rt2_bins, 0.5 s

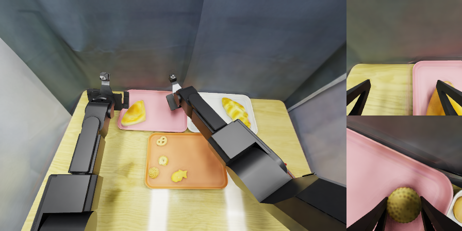R 633 5 24, 46 21 -86, 40 -92 -1, 47. L 614 262 109, 85 8 -52, 1 -99 -14, 99. Base. Camera 215 25 615, 50 -2 -86, 0 -100 2

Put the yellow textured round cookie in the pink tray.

0 128 127 126 127 129 128 146 128 128 128 128 128 128 3 128 128 128
